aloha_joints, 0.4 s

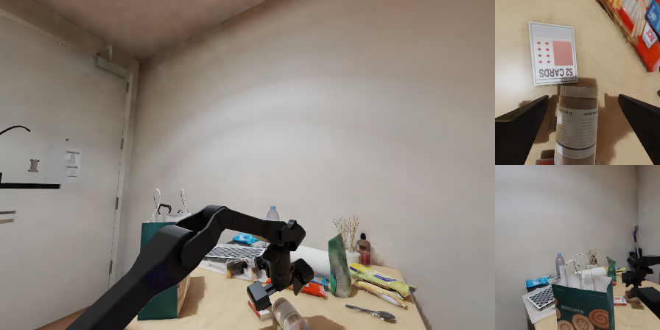R joints -21 144 127 -47 -12 -64, 563 -175 61, 48 4 -88, 64 -70 32, 86. Camera -38 -298 387, 92 37 10, 37 -93 3
[-0.360, 2.507, 2.213, -0.818, -0.206, -1.119, 0.99]

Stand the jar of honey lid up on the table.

[-0.353, 2.563, 2.215, -0.764, -0.201, -1.114, 0.88]
